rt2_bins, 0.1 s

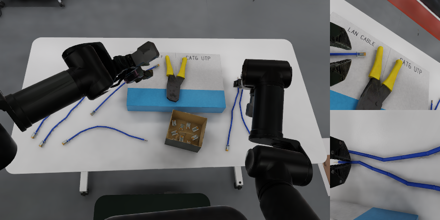R 614 -359 15, 41 -4 -91, 11 99 0, 4. L 634 23 106, 53 -42 -74, -82 -46 -33, 20. Camera 131 20 862, 40 -7 -92, -2 -100 6

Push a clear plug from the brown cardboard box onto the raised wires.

0 128 128 128 128 128 128 255 117 122 128 130 135 137 200
